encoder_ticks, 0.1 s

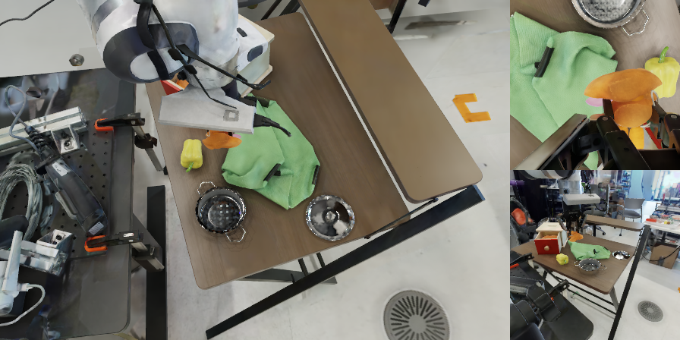R joints -28 21 32 -130 -22 147 -57, 533 56 132, 2 -1 -100, -98 18 -2, 37. Camera 564 -344 749, 4 45 -89, 100 -7 1
1729,2287,2418,565,1794,3719,1394,37

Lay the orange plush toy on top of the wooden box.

1820,2292,2436,629,1826,3647,1560,0
